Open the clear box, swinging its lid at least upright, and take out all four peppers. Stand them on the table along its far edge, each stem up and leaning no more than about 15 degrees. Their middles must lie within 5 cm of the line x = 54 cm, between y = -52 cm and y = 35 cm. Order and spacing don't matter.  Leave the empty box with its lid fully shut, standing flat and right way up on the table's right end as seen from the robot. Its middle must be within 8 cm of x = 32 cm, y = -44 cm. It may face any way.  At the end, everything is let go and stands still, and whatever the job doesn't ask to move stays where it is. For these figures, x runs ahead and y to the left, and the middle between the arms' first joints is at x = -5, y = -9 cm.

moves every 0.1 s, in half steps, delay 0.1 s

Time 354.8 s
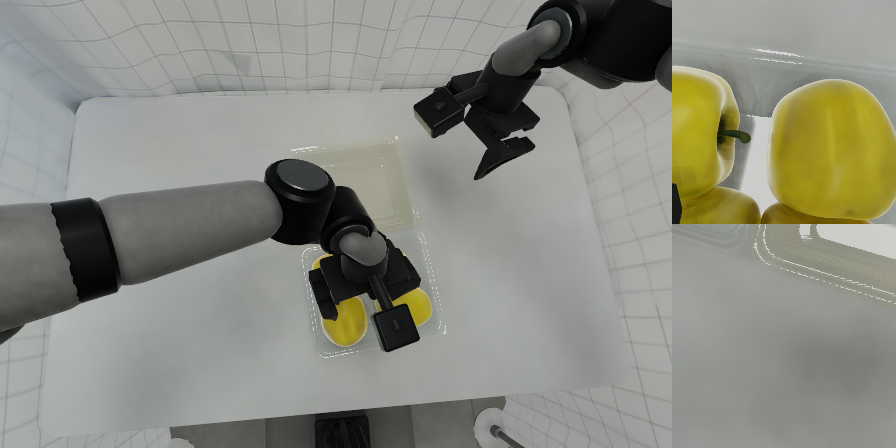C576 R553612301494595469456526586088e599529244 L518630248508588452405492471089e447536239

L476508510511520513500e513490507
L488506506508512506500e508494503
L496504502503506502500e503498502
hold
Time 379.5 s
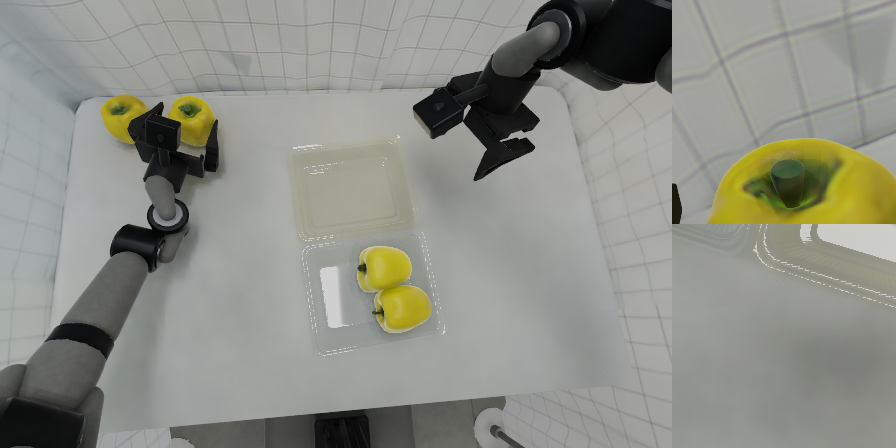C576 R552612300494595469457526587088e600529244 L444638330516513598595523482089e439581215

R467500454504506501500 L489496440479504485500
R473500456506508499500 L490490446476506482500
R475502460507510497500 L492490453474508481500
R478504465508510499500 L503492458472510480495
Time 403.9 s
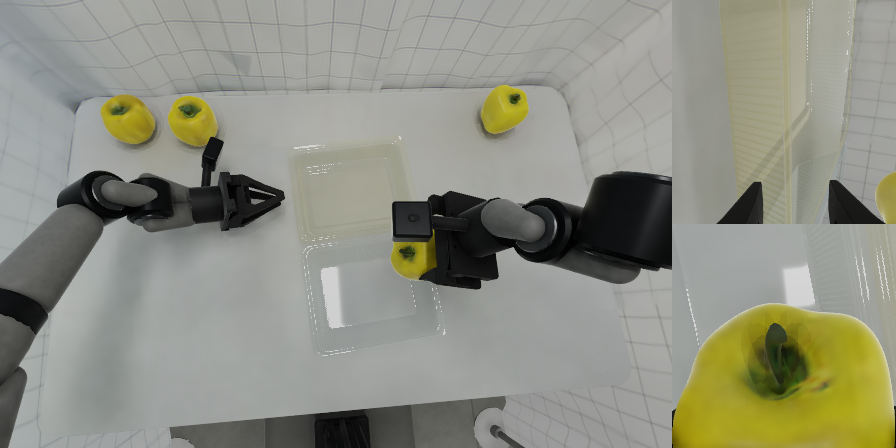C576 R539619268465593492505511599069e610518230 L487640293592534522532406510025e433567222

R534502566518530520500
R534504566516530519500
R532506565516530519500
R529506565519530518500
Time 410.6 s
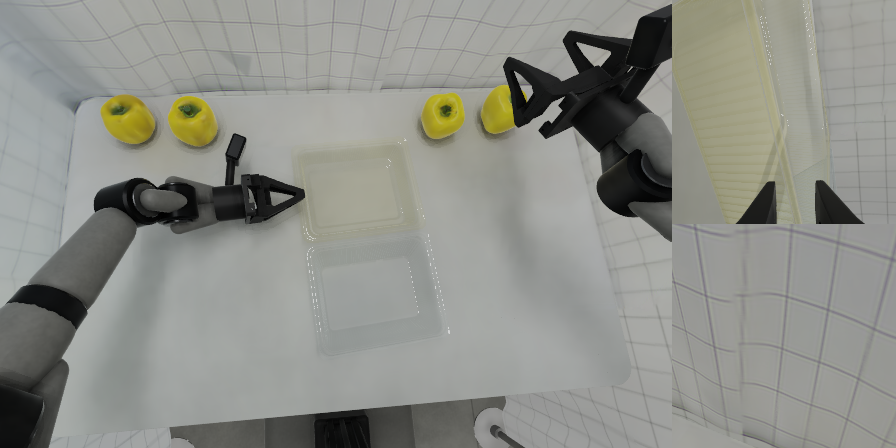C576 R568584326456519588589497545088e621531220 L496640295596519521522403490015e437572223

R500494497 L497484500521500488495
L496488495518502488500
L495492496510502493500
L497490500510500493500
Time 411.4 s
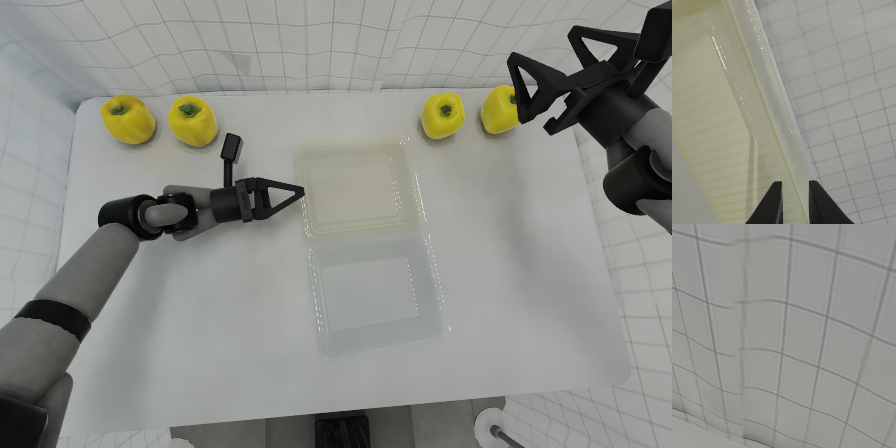C576 R568583326456520588589497545088e621530219 L496636295598501522508405470010e437574220

L496496499504500498495
L497498500502500501495
L497498500502500501495
L497498500
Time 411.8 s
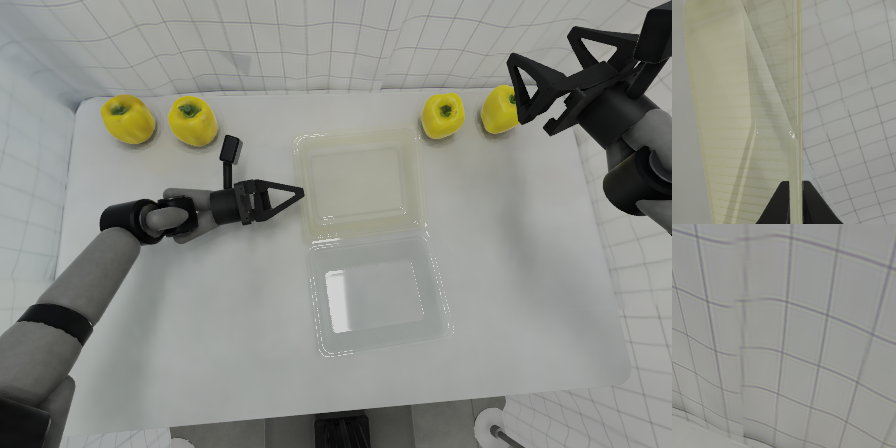C576 R568583326456520588589498545088e621529219 L496635294598499522506406467004e437575219

L497498500
hold
L497498500500500500506
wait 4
L506486499516500502500
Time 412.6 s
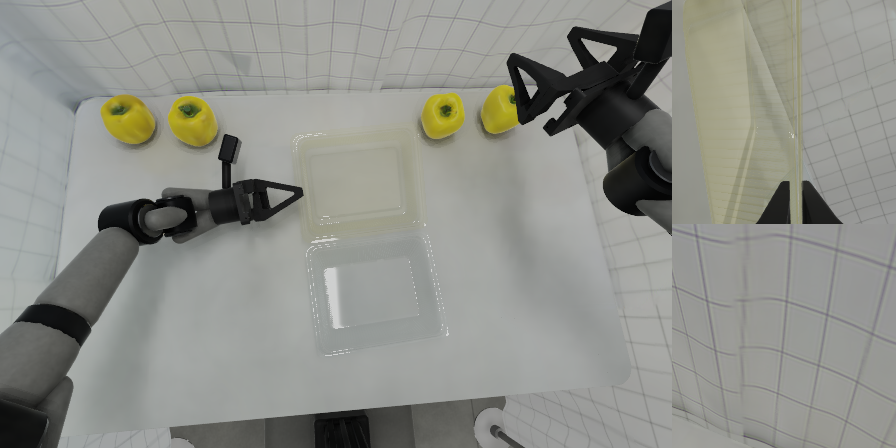C576 R568583326456520588589498545088e621529219 L496635294598499522506406467004e436575218

L512470497531498505500
L520468492537498507500
L523476489535496506500
L534486487533496506500
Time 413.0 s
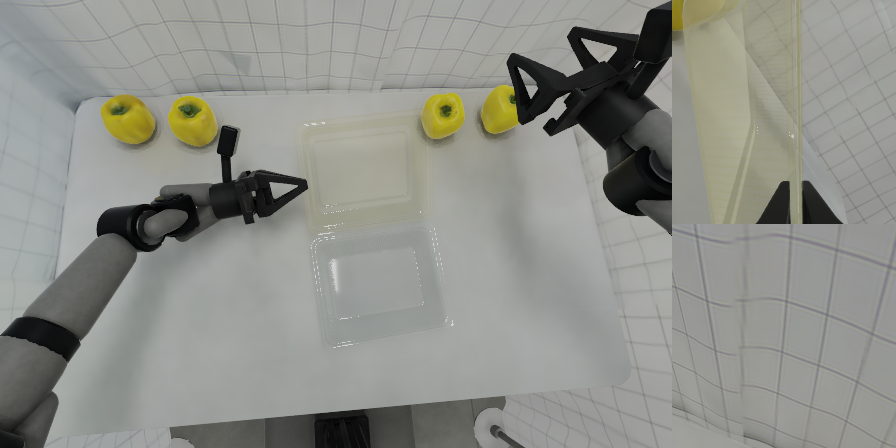C576 R568583326457520588589498545088e621529219 L498628295597497523510417446004e433575214

L545490485533498506500
L548488488533496506500
L548486488534496507500
L548488485534496507500
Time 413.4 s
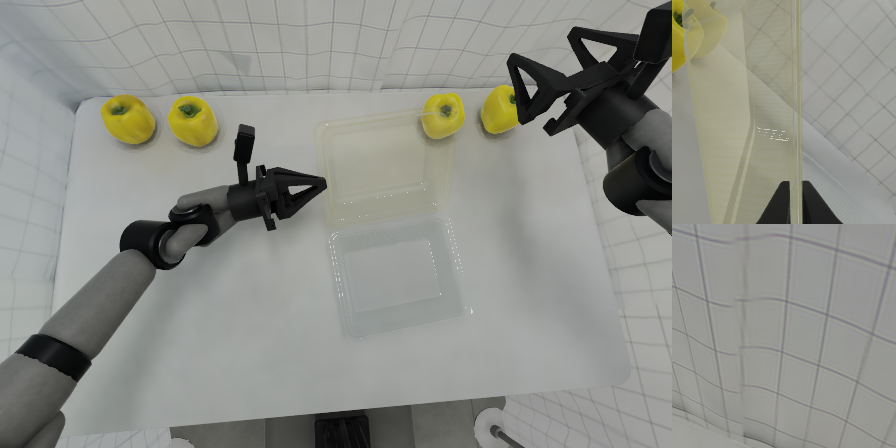C576 R568583326457520588589498545088e621529219 L506624294597496525516434426004e432577210

L548490485534496507500
L549490486534496507500
L554490487533496506500
L559488486533496506500
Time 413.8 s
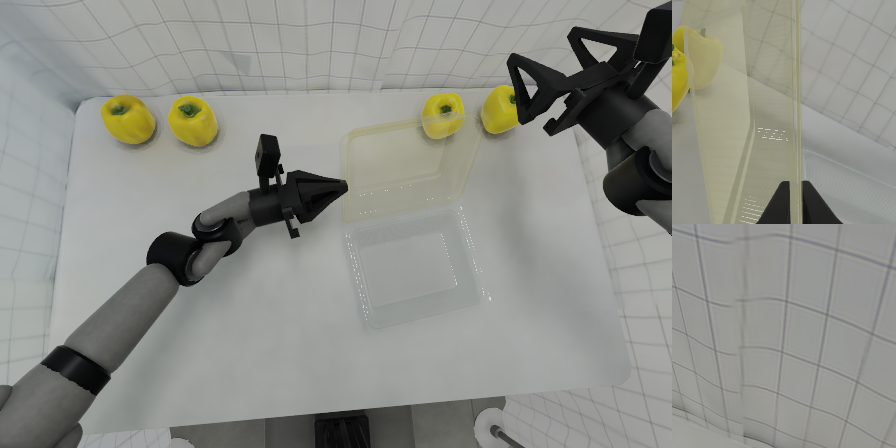C576 R568583326457520588589498545088e621529219 L514621293596496527523457413004e434580207

L560490484534496507500
L559492483534496507500
L558494485534496507500
L560496484534496507500
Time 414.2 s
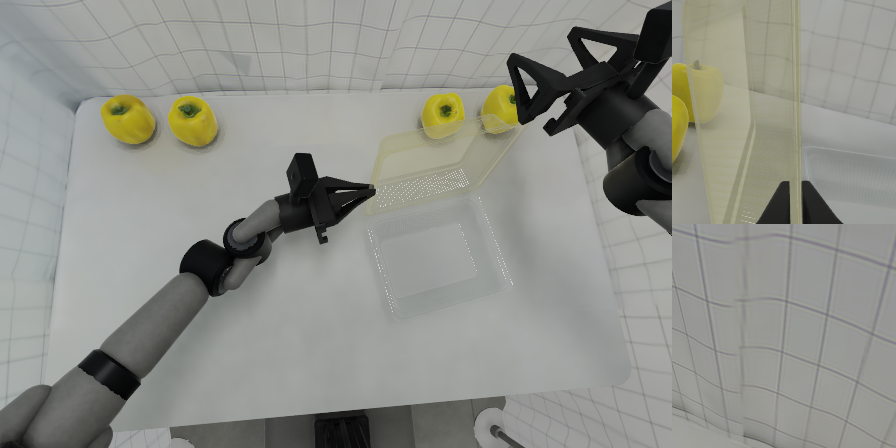C576 R568583326457520588589498545088e621529219 L524620291596496529528483405004e437584207

L560496484534496507500
L560498484533496506500
L559502486533494509500
L559508486533494509500
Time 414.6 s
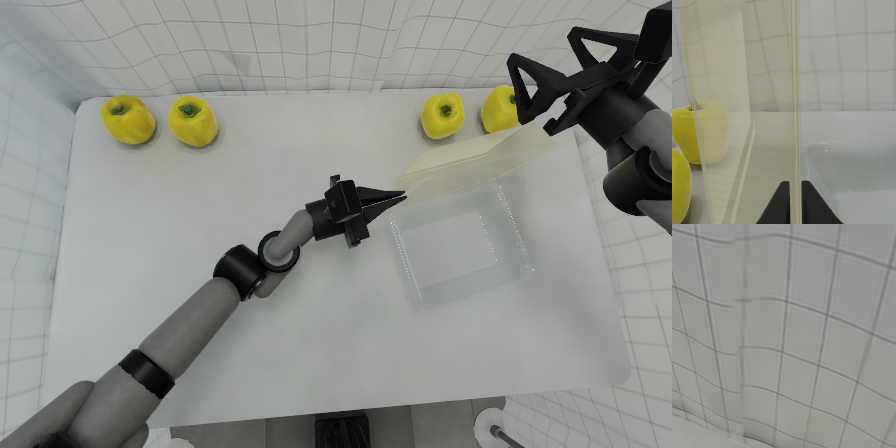C576 R568583326457520588589498545088e621529219 L536618288595495531531511406004e443589207

L560506484533496509500
L561508487533496509500
L562506486533496509500
L563510488532496511500
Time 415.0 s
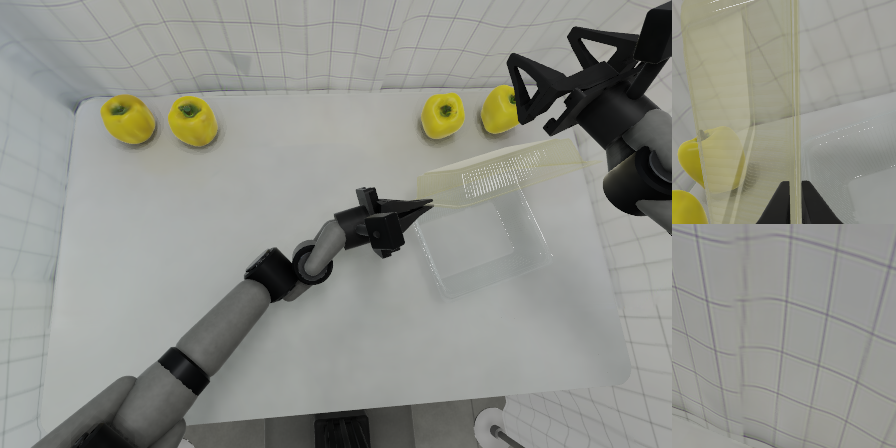C576 R568583326457520588589498545088e621529219 L546620287594495533532538413004e450593207

L563510488532496511500
L563512488533496509500
L565512488533496509500
L560516492532496511500
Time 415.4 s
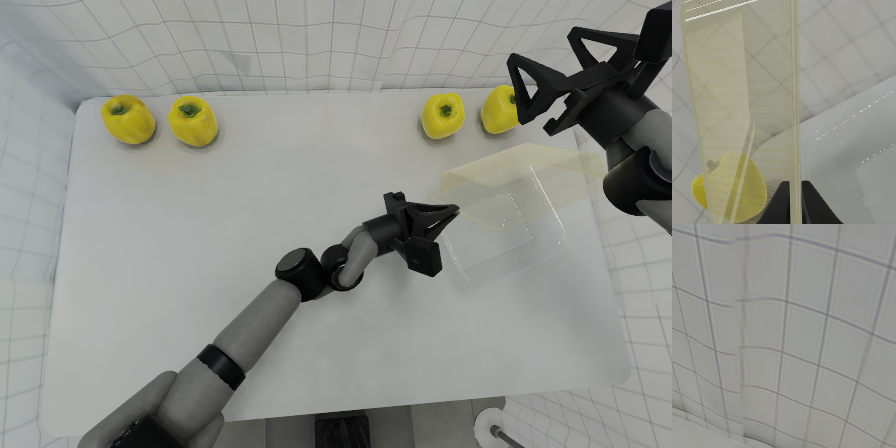C576 R568583326457520588589498545088e621529219 L557623285594496535530562427004e459597208

L557516492532498511500
L549520491532498511500
L540522489533498512500
L524520488526500519514
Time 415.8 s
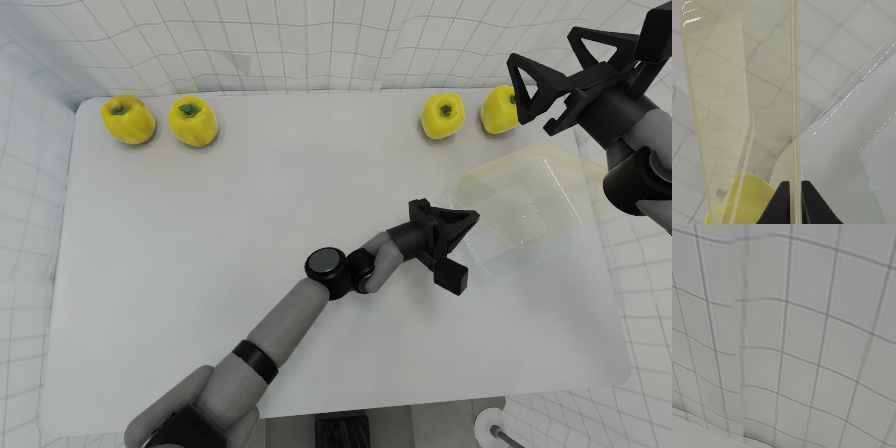C576 R568583326457520588589498545088e621529219 L566627284593496536524581446004e467599210

L512516487517502524507
L508512489511504533500e482502484
L504516491505504538500e478498486
L506514492503502537504
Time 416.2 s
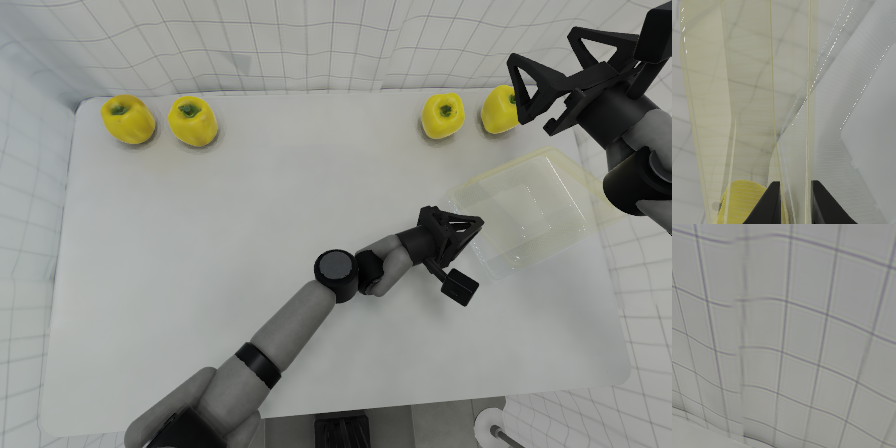C576 R568583326457520588589498545088e621529219 L569631282593510536507590456011e466599209

L504520488502506538500
L503514492501506540507
L504506498498506540505
L505500496495506538510
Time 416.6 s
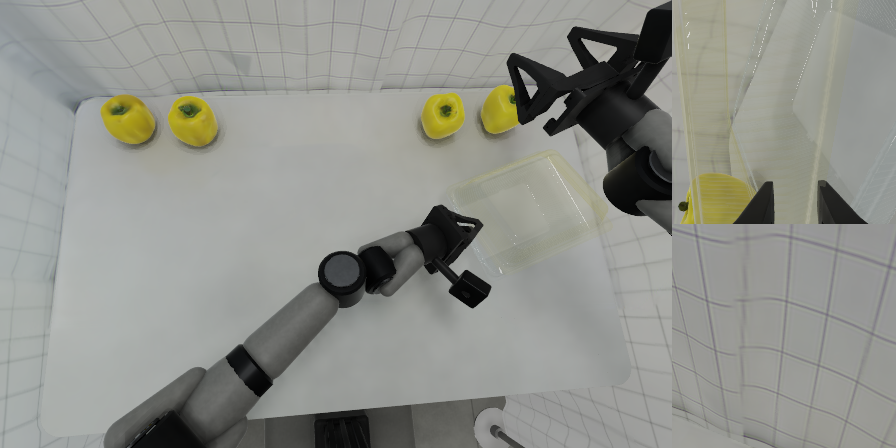C576 R568583326457520588589498545088e621529219 L569634281587536533480588456017e462597209

L502500497492506539508
L491496496496504522515
L483488493501502506512
L471488486499500502515
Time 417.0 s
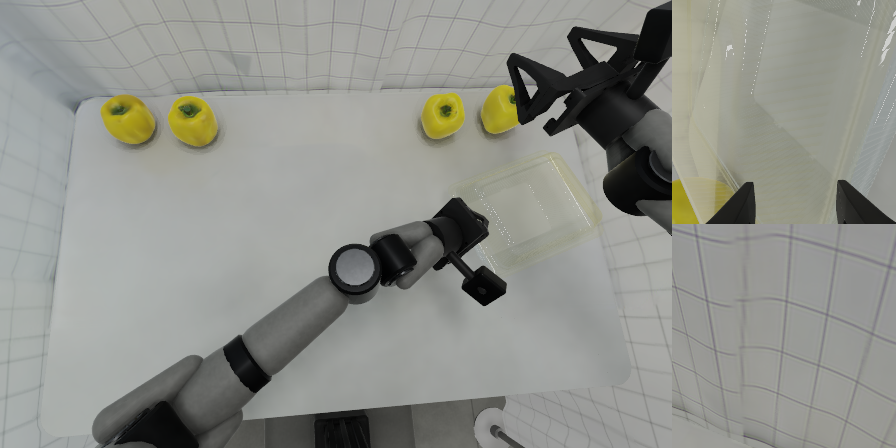C576 R568583326457520588589498545088e621529219 L568633281579554529462581455034e459595212

L463482483497500500510
L458462480497500500513
L452452478499500502508
L470470491
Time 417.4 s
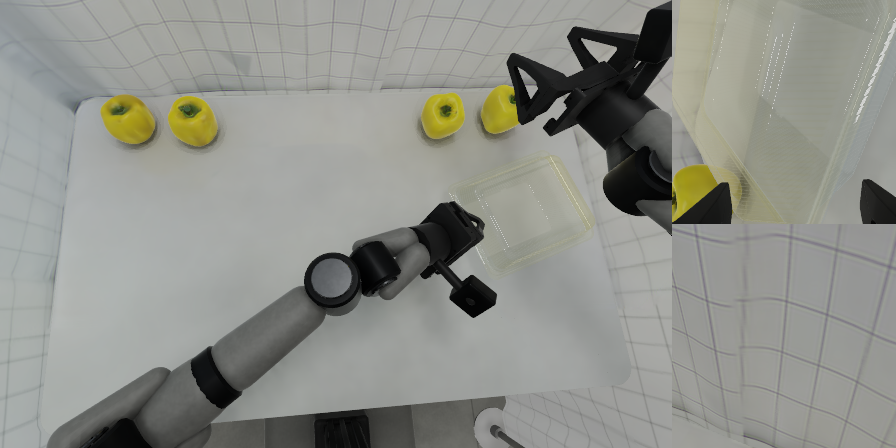C576 R568583326457520588589498545088e621529219 L561626277580553529462581455051e452593209

L487498501
L497508500
L498506499
L500506500
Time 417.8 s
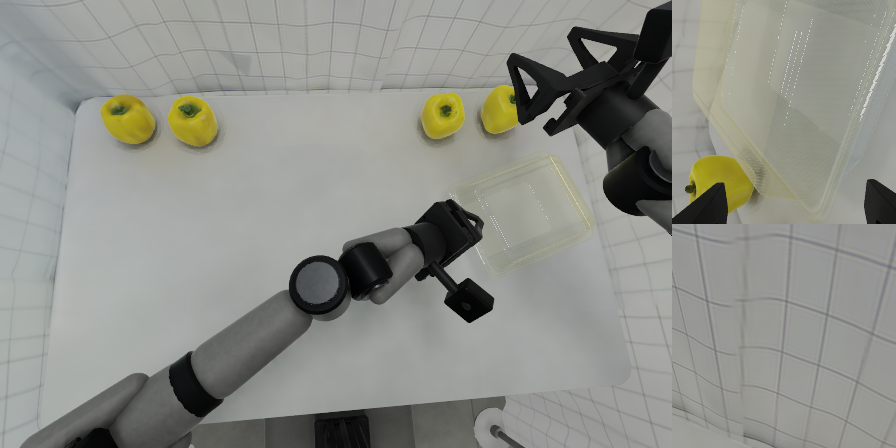C576 R568583326457520588589498545088e621529219 L559622276580553529462582456053e448591208

L500506500
L500504500
hold
hold
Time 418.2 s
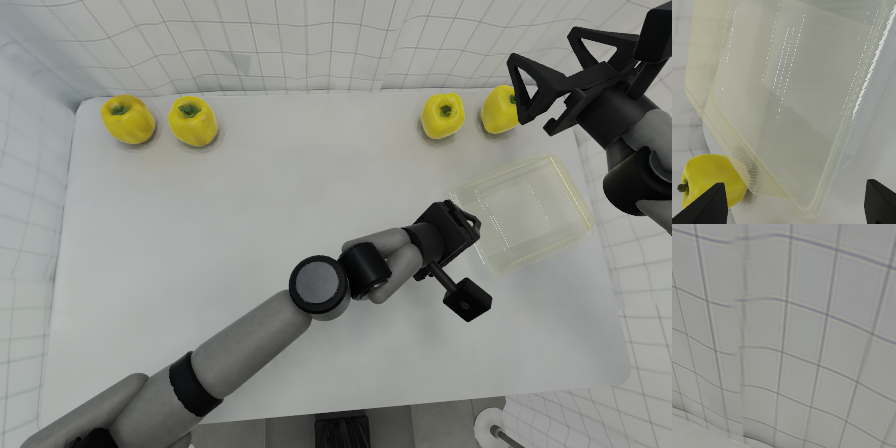C576 R568583326457520588589498545088e621529219 L559624276579554529462581455053e448591208

hold
hold
hold
hold
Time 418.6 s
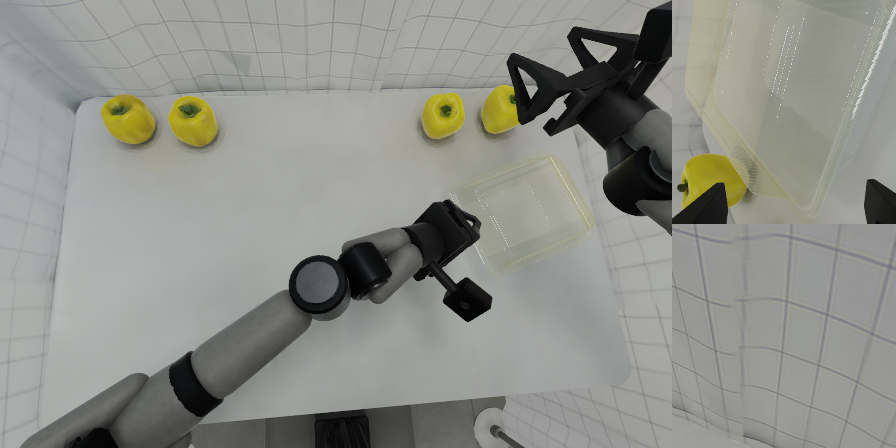C576 R568583326457520588589498545088e621529219 L559624276579554529462581455053e448591208

hold
hold
hold
hold
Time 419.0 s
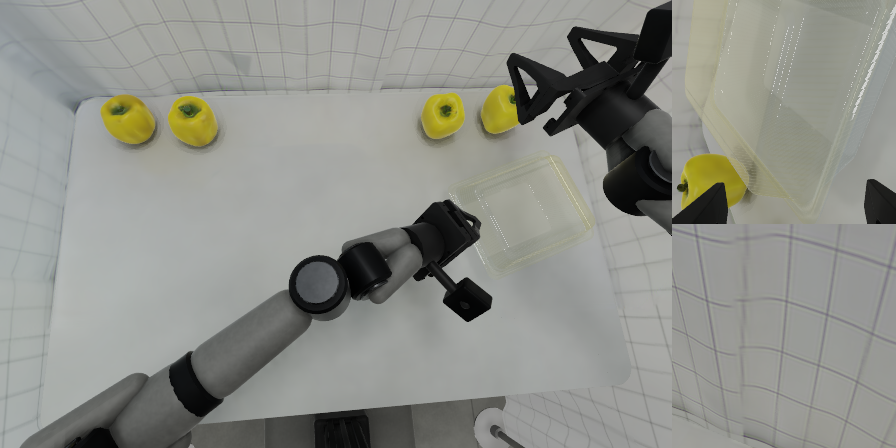C576 R568583326457520588589498545088e621529219 L559624276579554529462581455053e448591208

hold
hold
hold
hold
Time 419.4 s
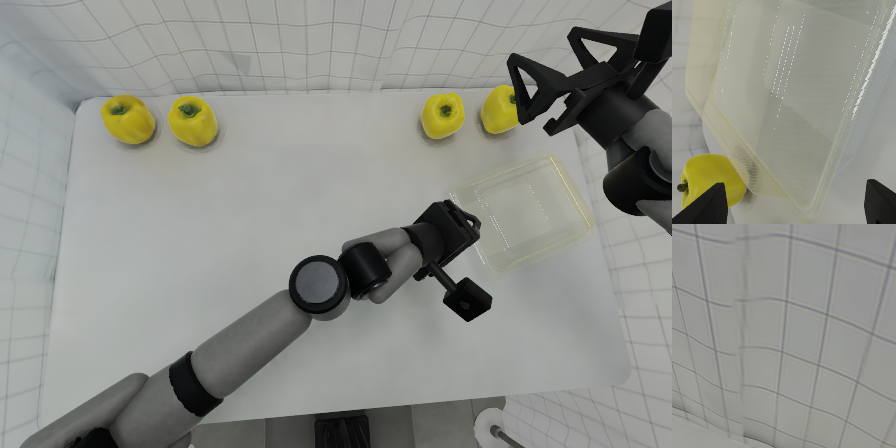C576 R568583326457520588589498545088e621529219 L559624276579554529462581455053e448591208

done
